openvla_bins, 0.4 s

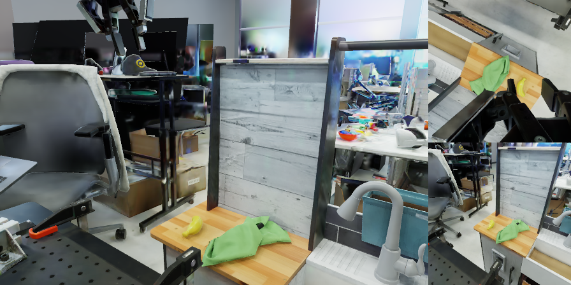R -146 -166 526, 22 95 22, -95 15 28, 33. Camera 460, 0 -97 -26

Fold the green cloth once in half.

139 159 144 125 105 125 103
